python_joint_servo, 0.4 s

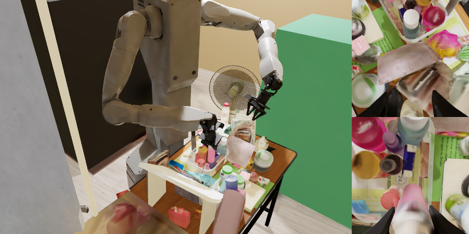R joints -26 -33 60 100 29 -31 74, 414 -9 187, -10 28 -96, 94 34 0, 37. L joints 30 71 -59 -109 12 11 60, 410 256 283, -10 -49 -86, -98 20 0, 49. Torso joints -151. Base. Camera 1283 -786 1165, -70 44 -57, 54 84 0
right.servo_j([-0.451, -0.584, 1.043, 1.751, 0.507, -0.543, 1.296])
right.gripper.move(0.037)
left.servo_j([0.525, 1.247, -1.033, -1.905, 0.201, 0.188, 1.041])
left.gripper.move(0.049)
torso.move(-0.151)
base.move(0.000, 0.000, 0.000)

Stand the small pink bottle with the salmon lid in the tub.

right.servo_j([-0.420, -0.558, 1.056, 1.658, 0.512, -0.485, 1.229])
right.gripper.move(0.026)
left.gripper.move(0.048)
